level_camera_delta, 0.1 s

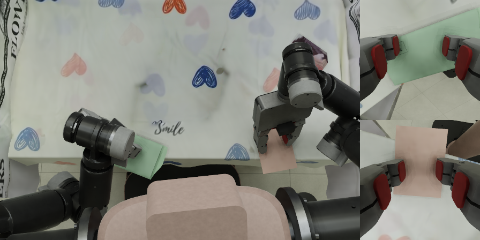R 279 1156 158, 9 94 -32, -97 1 -25, 64. L -168 1152 171, 8 99 9, 74 1 -67, 90. Camera 1173, 0 98 19, 100 0 0

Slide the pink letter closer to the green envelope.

R498501497500498500499 L500500500500500500499
